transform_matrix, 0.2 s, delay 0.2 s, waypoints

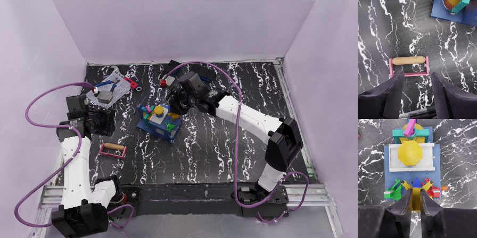R 310 64 204, 37 68 -64, 88 -48 -1, 10. L 228 315 205, 62 -17 -77, -26 -97 0, 36. Camera -178 29 962, 50 1 -87, -1 -100 -1
right matrix: 0.313 0.876 0.367 0.310 0.555 -0.483 0.677 0.064 0.770 -0.008 -0.638 0.204; gripper: 0.010
left matrix: 0.743 -0.259 0.617 0.228 -0.197 -0.966 -0.168 0.315 0.639 0.003 -0.769 0.205; gripper: 0.036

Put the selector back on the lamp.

right matrix: 0.281 0.886 0.368 0.300 0.540 -0.463 0.703 0.065 0.793 0.002 -0.609 0.193; gripper: 0.000
left matrix: 0.742 -0.262 0.616 0.228 -0.202 -0.965 -0.167 0.314 0.639 -0.001 -0.769 0.205
